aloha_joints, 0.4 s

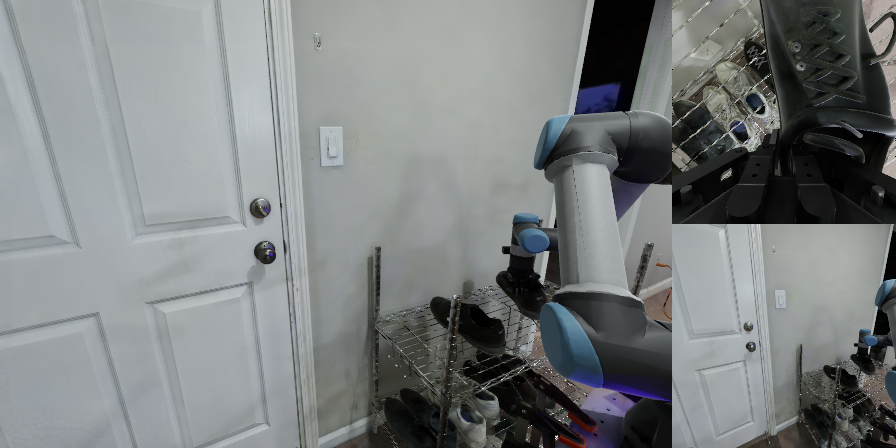R joints -238 -49 99 -140 -93 -8, 439 -476 -23, -3 -3 -100, -76 -64 4, 8. Camera 45 625 524, 80 -54 -26, -57 -82 -3
[-4.160, -0.849, 1.720, -2.449, -1.618, -0.148, 0.09]

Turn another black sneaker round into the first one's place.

[-4.077, -0.791, 1.584, -2.318, -1.600, 0.836, 0.00]
